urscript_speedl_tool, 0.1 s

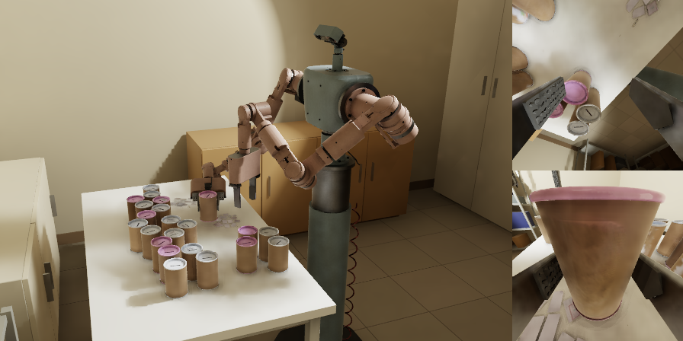R -192 815 1805, 9 17 -98, -100 0 -9, 70. L -40 716 1647, 0 100 0, 58 0 82, 82. Camera 905, 0 34 94, 100 0 0

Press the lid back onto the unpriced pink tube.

speedl(in_tool([-0.041, 0.180, -0.187, -0.14, 0.00, 0.03]), a=5) # right
rq_move(70) # right
speedl(in_tool([0.000, 0.000, 0.000, 0.00, 0.00, 0.00]), a=5) # left
rq_move(0) # left
